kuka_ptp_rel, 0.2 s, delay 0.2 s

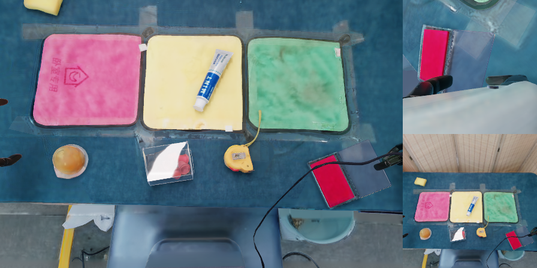R joints 56 -61 -20 -83 47 15 -43, 301 -470 43, -1 57 -82, 47 -72 -50, 45, tips -11 90 131, -22 127 149, -26 80 94, -40 82 78, -56 83 70. L joints -4 -64 -5 -103 85 86 8, 334 372 225, 48 -51 -71, 85 7 52, 101, tips 17 70 144, 29 160 145, 28 79 83, 42 83 73, 66 78 80. Camera 149 1 871, 27 -2 -96, -1 -100 1

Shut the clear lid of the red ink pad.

R: PTP_REL {A1 -0.38, A2 -0.69, A3 0.30, A4 0.60, A5 -0.38, A6 0.23, A7 0.15}
R: GRIP(43.7)
